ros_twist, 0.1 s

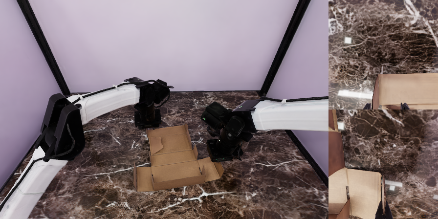R 260 -183 46, 15 6 -99, 15 -99 -3, 1. L 418 72 44, 26 2 -97, 14 -99 1, 31. Camera -87 1 580, 76 0 -65, 0 -100 -1

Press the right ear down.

right_twist: {linear: {x: 0.000, y: 0.000, z: 0.000}, angular: {x: 0.00, y: 0.00, z: 0.00}}
right_gripper: {position: 0.000}
left_twist: {linear: {x: 0.003, y: 0.000, z: 0.004}, angular: {x: 0.00, y: 0.00, z: 0.00}}
left_gripper: {position: 0.030}
